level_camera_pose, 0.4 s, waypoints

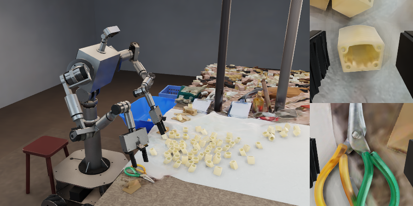R -74 776 1247, 23 94 -25, -72 0 -69, 65. L 54 809 1676, 39 90 -21, -17 -15 -97, 51. Camera 858, 0 34 94, 100 0 0
R481694562523594475428500431065 L513702669539590479483485403051

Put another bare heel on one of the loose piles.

L514707668538590480483485403009
